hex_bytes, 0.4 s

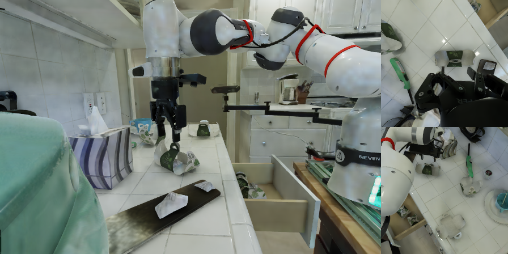R -67 142 519, 1 100 6, 65 4 -76, 73. Camera 450, -1 21 98, 100 2 0

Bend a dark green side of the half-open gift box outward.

80A8018087F47F67FA2DD
